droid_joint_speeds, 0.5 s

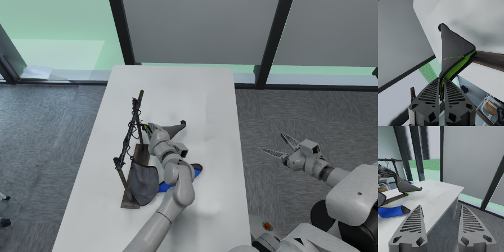R joints -129 4 8 -164 5 -18 6, 337 -264 217, 93 -1 -37, -1 -100 0, 119. L joints 1 60 78 -127 66 41 -45, 678 124 253, 92 -15 -36, -21 59 -78, 12. Camera 53 363 1107, 50 -35 -79, -57 -82 0

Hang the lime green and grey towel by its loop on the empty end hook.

[0.00, 0.00, 0.00, 0.00, 0.00, 0.00, 0.00, 0.01, 0.00, 0.00, 0.00, 0.00, 0.00, 0.00, 0.01, 0.80]
